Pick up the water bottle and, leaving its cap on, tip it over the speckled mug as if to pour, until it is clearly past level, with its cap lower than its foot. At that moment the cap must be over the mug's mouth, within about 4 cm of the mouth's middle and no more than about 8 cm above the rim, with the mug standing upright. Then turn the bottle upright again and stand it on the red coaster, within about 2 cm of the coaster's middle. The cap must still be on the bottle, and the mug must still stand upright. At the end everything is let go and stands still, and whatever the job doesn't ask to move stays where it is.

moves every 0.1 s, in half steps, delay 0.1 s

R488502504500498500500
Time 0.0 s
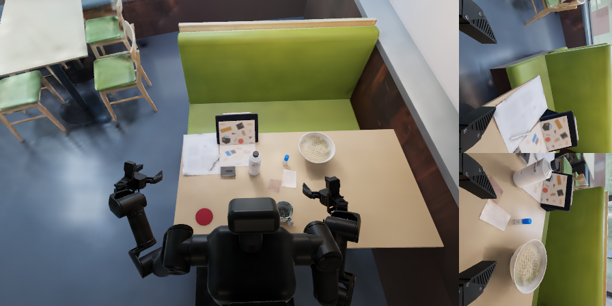C558 R595796391477556580596499528108e589786265 L395803412528559576594499466108e416789295

R479502508502496502500
R458504517504492501500
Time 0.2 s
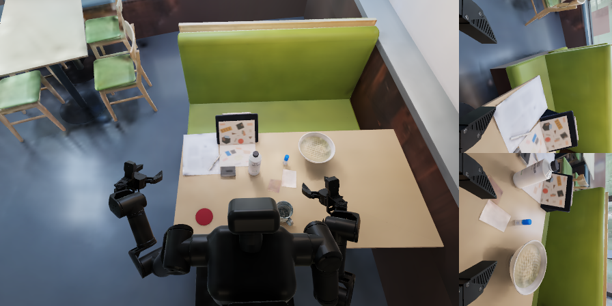C558 R593796392476555580596499530108e589786265 L395803412528559576594499466108e416789295

R441510522505490503500e512496500
R431512524505488505500e518496501
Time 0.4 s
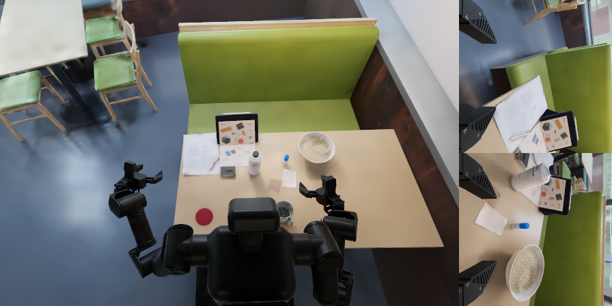C558 R587796394473553580595499532108e590786265 L395803412528559576594499466108e416789295

R433514521503486504500
R431512524505486503500
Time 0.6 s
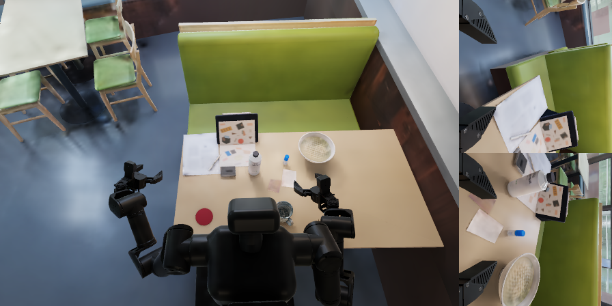C558 R582797396470552580594500535108e591786265 L395803412528559576594499466108e416789295

R429508526507486503500
R429512524505486505500e521498515
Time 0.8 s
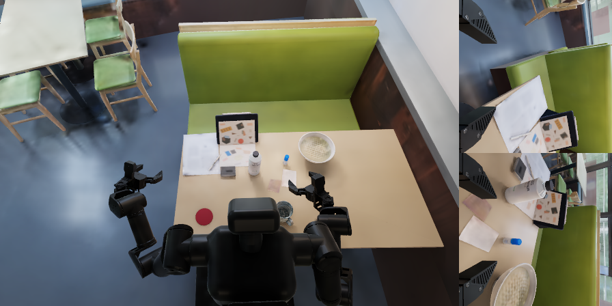C558 R573798399464549579591500541108e592786267 L395803412528559576594499466108e416789295

R429510526505486505500e527498518
R433512523505486503500
